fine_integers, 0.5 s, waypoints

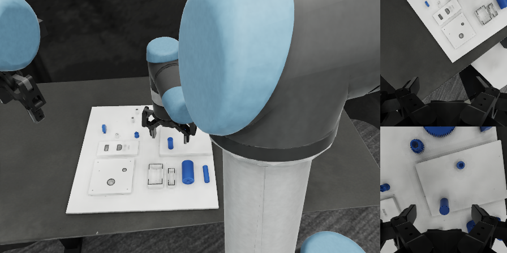R 442 -27 62, 1 0 -100, -36 -93 0, 85. L 331 250 321, 2 0 -100, -66 -75 -1, 85. Camera -130 2 726, 67 -10 -74, -15 -99 0
44156,-2660,6182,-30868,5733,-100,8492,33082,24975,32095,-29328,11065,-268,8495

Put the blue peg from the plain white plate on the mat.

44053,-2662,5677,-30884,5701,-64,8493,33073,24980,32080,-29327,11065,-261,8495
